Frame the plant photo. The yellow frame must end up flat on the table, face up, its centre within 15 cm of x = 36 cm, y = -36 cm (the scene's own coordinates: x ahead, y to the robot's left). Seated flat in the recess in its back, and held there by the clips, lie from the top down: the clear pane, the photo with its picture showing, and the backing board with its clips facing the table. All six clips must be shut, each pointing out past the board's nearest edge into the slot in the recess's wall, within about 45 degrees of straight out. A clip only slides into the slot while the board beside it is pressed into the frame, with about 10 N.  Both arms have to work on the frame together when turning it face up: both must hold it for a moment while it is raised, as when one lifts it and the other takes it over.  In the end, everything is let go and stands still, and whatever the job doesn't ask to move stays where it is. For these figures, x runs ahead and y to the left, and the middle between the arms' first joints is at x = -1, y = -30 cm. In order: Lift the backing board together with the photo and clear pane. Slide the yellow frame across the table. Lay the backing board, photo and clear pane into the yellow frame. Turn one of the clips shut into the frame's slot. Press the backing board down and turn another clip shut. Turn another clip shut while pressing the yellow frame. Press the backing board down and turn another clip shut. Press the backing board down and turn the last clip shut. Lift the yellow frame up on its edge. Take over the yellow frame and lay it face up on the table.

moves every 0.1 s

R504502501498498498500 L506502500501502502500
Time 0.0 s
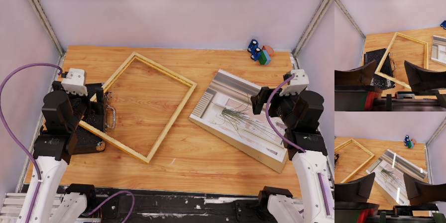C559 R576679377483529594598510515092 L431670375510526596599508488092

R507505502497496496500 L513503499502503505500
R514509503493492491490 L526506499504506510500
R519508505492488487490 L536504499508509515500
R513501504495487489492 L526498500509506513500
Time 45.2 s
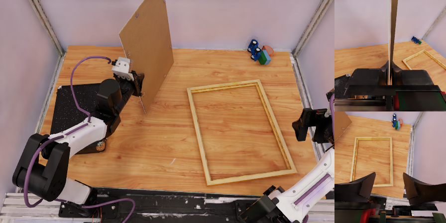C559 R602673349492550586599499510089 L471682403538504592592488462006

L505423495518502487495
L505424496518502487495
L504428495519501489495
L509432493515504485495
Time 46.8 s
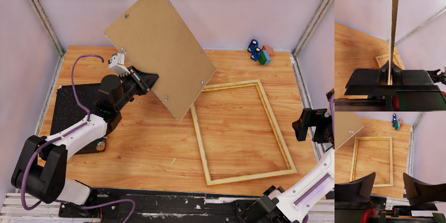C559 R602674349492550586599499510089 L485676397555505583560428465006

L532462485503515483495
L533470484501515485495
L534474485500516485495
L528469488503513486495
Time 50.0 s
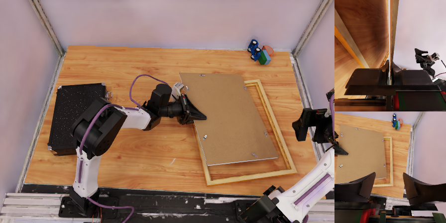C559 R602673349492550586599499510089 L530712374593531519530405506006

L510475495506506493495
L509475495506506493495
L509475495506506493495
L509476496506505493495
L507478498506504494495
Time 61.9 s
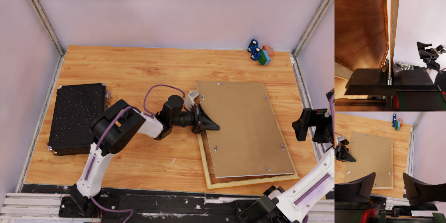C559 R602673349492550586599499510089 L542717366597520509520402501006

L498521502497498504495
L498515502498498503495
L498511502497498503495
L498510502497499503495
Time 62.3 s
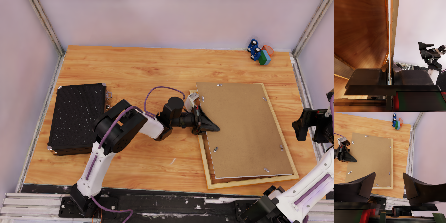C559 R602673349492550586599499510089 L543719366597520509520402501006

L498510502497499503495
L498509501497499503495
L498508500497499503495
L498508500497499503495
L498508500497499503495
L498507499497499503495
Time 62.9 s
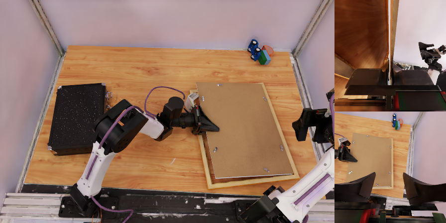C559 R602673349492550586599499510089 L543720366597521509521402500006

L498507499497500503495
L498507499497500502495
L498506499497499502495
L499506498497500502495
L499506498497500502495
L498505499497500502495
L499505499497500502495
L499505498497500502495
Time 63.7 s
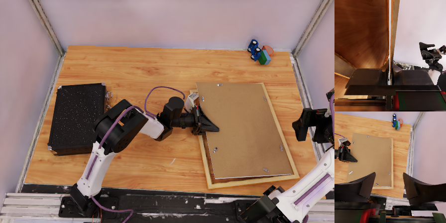C559 R602673349492550586599499510089 L543720366597521509521402500006

L499504498497500501495
L499504498
L499503499
L499503498
L498501499
L498499499
L497493499499500499495
L497487499500500497494
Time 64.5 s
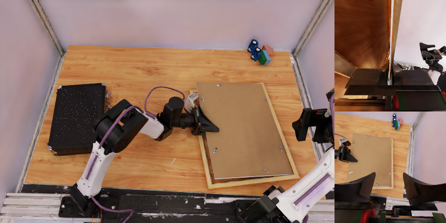C559 R602673349492550586599499510089 L543720366597522509522402501006

L495481498501500497494
L493476498502500496494
L487469497502500496494
L482463496502500496494
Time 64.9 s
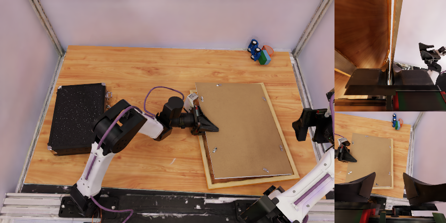C559 R602673349492550586599499510089 L541719365597523509523403503006

L482463497503500496494
L484464498504501495494
L489470498506502495494
L493474497507503494495
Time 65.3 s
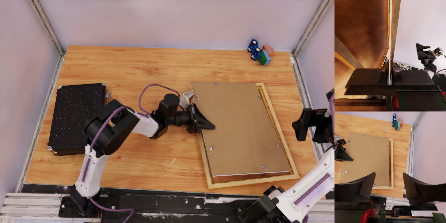C559 R602673349492550586599499510089 L538715366596524511524403507006

L495476497507503494495
L496476497507503494495
L496477497507503494495
L496476496507503494495
L496477497507503494495
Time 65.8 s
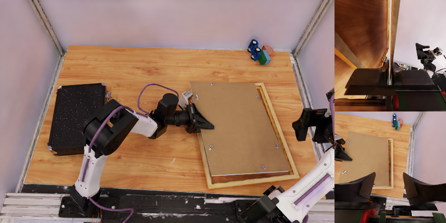C559 R602673349492550586599499510089 L537715366596524510524403507006

L499479497507503494495
L502481498507503495495
L503483499508502495495
L504484499508502495495
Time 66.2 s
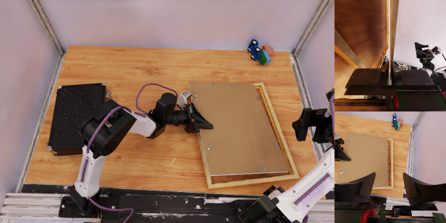C559 R602673349492550586599499510089 L536714365597524510523403507006

L503485500507502495495
L503486500507501496495
L503487501506501496495
L503490501505500497495
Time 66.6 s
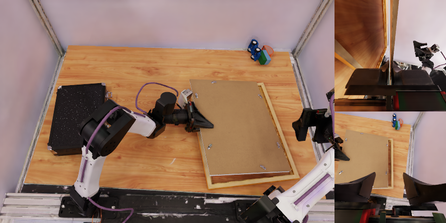C559 R602673349492550586599499510089 L536711365598520509520402504006

L502494502504500498495
L501499502
L501501502
L501502502
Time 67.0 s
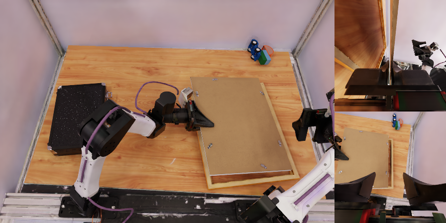C559 R602673349492550586599499510089 L536709365598518509518402501006

L501502502
L500502502
L501502502
L501502501
L501502501
L501502502
L501501501499499502495
L502502500499499504495
L503504498498498507495
L503505498498498508495
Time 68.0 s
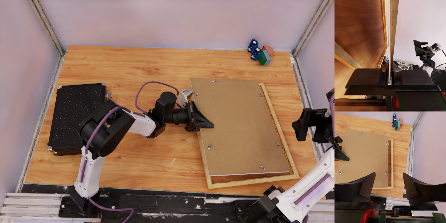C559 R602673349492550586599499510089 L536711365597522509522402502006

L504501499499498507495
L504500499500498504495
L503501501
L502500501
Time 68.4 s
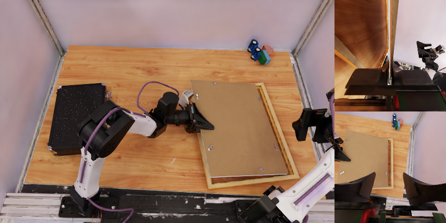C559 R602673349492550586599499510089 L537713364596526510526403503006

L502499501
hold
hold
hold
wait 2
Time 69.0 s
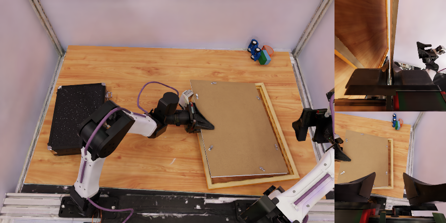C559 R602673349492550586599499510089 L537713365596526510526404503006

hold
hold
hold
hold
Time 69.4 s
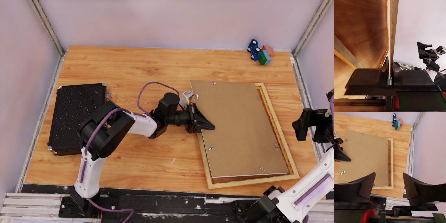C559 R602673349492550586599499510089 L537713364596527511527404503006

hold
L500498500
L500498500
L500498500
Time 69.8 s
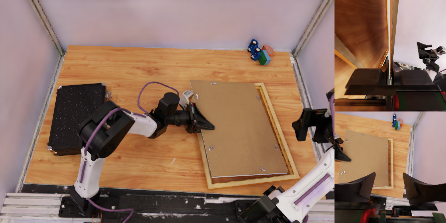C559 R602673349492550586599499510089 L537713364596527511527404503006

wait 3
L501500499
L501500498
L502500497500501500495
L502500497
L501500498
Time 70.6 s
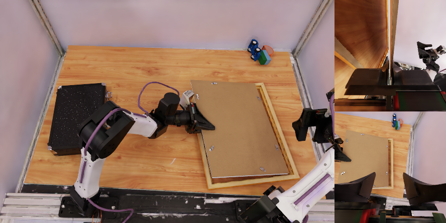C559 R602673349492550586599499510089 L537713364596527511527404503006

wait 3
L500500499502501500495
L500501499504502501495
L500501500506502501495
L500502500506502501495
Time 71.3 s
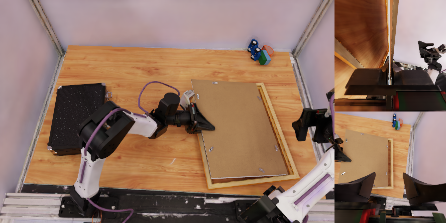C559 R602673349492550586599499510089 L537713364596527510527404500006

L500501500505502501495
L500501500505502500495
L500500500503501500495
hold
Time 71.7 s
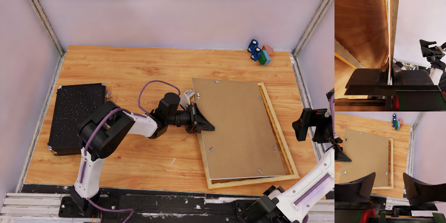C559 R602673349492550586599499510089 L537714364596527510528404495006

L502499497
L503499494501502500495
L505499492
L505500491500503500495
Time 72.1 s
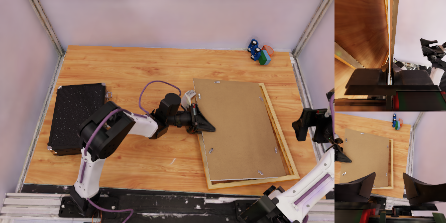C559 R602673349492550586599499510089 L538714363596527510528404494006

L505500492
L505500492
L506507493
L506515494
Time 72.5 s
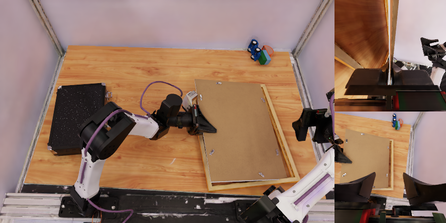C559 R602673349492550586599499510089 L539713361596527509528404493006

L506519495
L507523497498501499495
L507527498496501499495
L506531499494500500495
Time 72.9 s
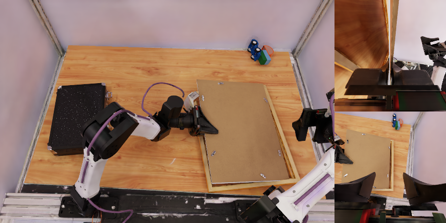C559 R602673349492550586599499510089 L540714361597525508526404491006

L505529499492500501495
L504525499492500501495
L503524499492499501495
L501524498492499501495
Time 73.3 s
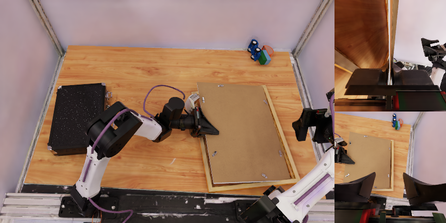C559 R602673349492550586599499510089 L541717361597525508525403496006

L500524498492499501495
L499523498492499501495
L500523498493499500495
L501523498494499500495
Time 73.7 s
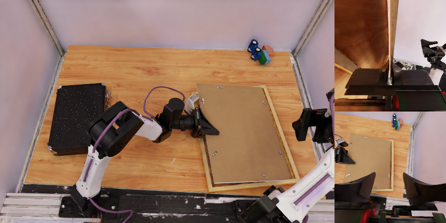C559 R602673349492550586599499510089 L542718361597524508524403498006

L503522500495499500495
L505522502495499500495
L505520503495499500495
L506515505496499500495
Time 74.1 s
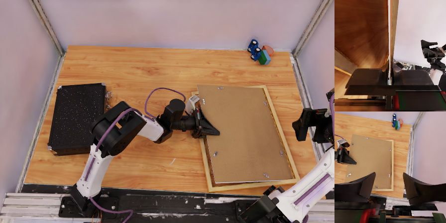C559 R602673349492550586599499510089 L543719362597523508524403500006

L505510506497499500495
L504510505497499500495
L502513504496499500495
L500517502495499501495
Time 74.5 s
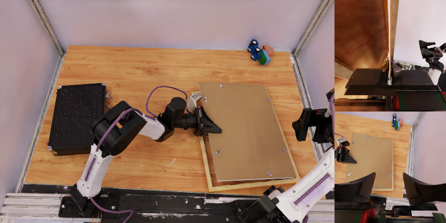C559 R602673349492550586599499510089 L544717363597521508522402499006

L499520501495499502495
L499520501495499502495
L499520501496500502495
L499518500496500502495
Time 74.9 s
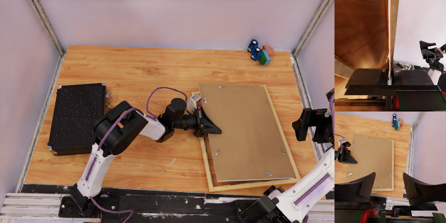C559 R602673349492550586599499510089 L544719363597521508522402500006

L499513500497500501495
L498510499496500502495
L498509499496500502495
L498508498496500503495
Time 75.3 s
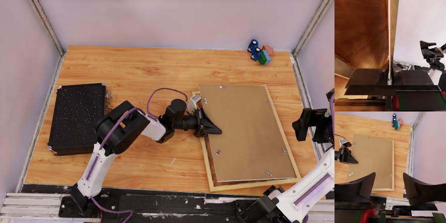C559 R602673349492550586599499510089 L545720363598521508521402499006

L498507498496500503495
L498507498496500503495
L498507498496500503495
L498507498496500503495
L498507498497500503495
L498507498497500502495
L499506497497500502495
L499506498497500502495
L498506498497500502495
L498506499497500502495
L498506498497500502495
L499505498497500502495
L499505498497500502495
L499505498497500502495
L499505498
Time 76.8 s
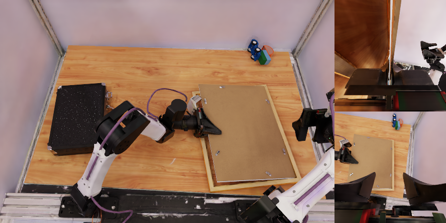C559 R602673349492550586599499510089 L545720363597522508522402501006

L499504499
L499503499
L498500499499500500494
L498497499
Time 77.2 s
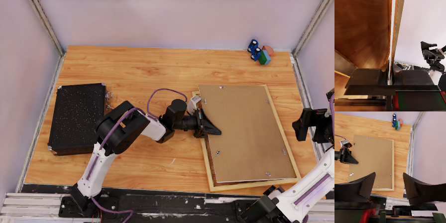C559 R602673349492550586599499510089 L545721363597522508522403502006

L498491499501500498494
L497486499502500497494
L495480499502500496494
L493475498503501495494
L487468497503501495494
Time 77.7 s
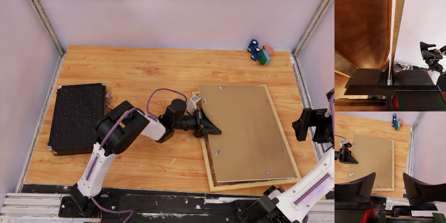C559 R602673349492550586599499510089 L544720363597522508522403503006

L482463497504501496494
L483463497505500496494
L486463499507500495495
L492469501509500494495
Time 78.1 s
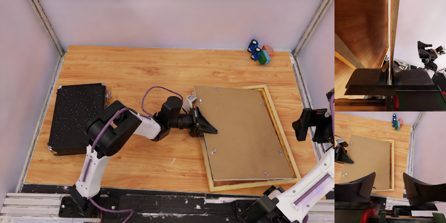C559 R602673349492550586599499510089 L540716362597525506524403509006

L495473502510500494495
L497475502511500493495
L497475502511500493495
L497475502511500493495
L497475502511500493495
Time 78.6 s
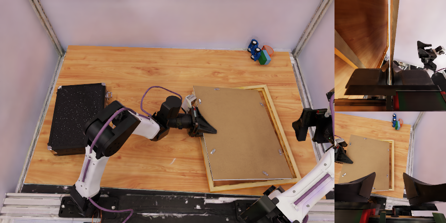C559 R602673349492550586599499510089 L539716361597525506524403510006

L498476503511500493495
L501474504512500493495
L503476505512500493495
L504476505512501493495
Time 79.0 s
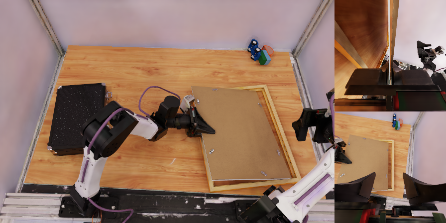C559 R602673349492550586599499510089 L538715361597525506525404510006

L504479505511501493495
L504482504510500494495
L504484504508500494495
L504487503507500495495
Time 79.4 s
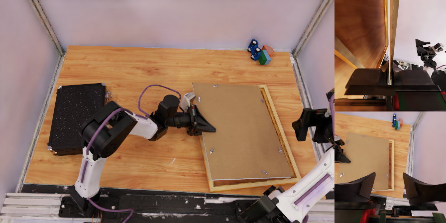C559 R602673349492550586599499510089 L538712362597522507522402504006

L503489503505500496495
L502493502503500498495
L502496501
L502498501
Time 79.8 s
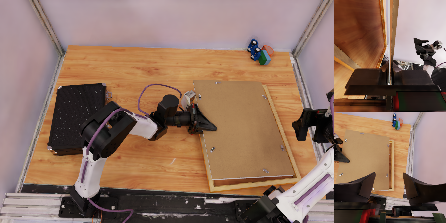C559 R602673349492550586599499510089 L538710362598519508519402501006

L502499501
L502499501
L502499501
L501499501
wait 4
L501501500499500502495
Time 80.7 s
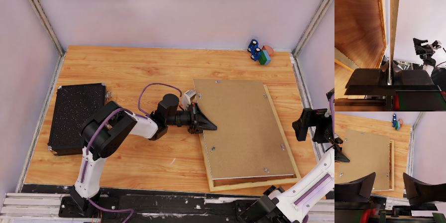C559 R602673349492550586599499510089 L539709362598518508518402500006

L501501501498500504495
L501504501498499506495
L501506501498499508495
L500510501498498507495
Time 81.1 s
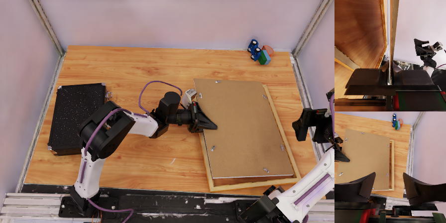C559 R602673349492550586599499510089 L539709363597522507522403501006

L499514502498498505495
L499514501499498504495
L499512501499499503495
L499511501
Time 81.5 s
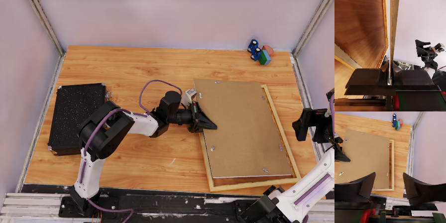C559 R602673349492550586599499510089 L539710363597524508524403502006

L500511500
L500510500
L500510501
L500510500
